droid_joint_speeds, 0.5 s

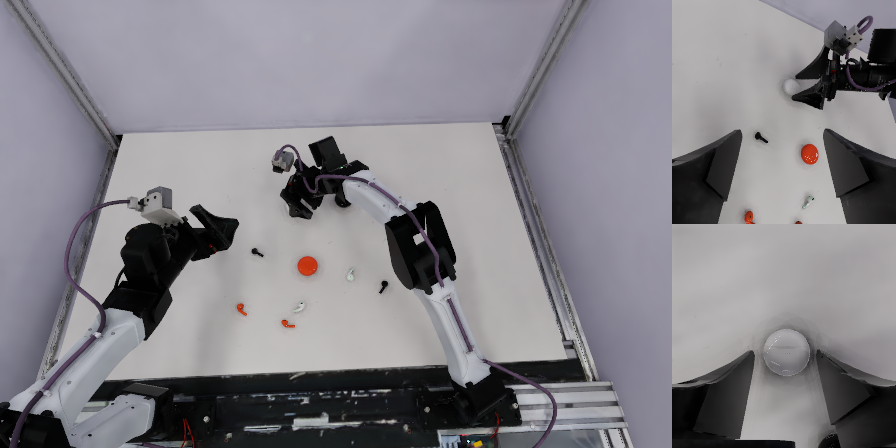R joints 28 145 120 -25 -31 -32, 502 47 34, 23 72 -65, 95 -32 -2, 66. L joints -11 64 32 13 5 -31, 350 200 181, 91 -28 -32, -8 -85 52, 84. Camera -83 -31 918, 50 -2 -86, -4 -100 0

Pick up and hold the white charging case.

[0.00, 0.01, -0.01, 0.03, 0.00, 0.00, 0.22, 0.00, 0.00, 0.00, 0.00, 0.00, 0.00, 0.00]
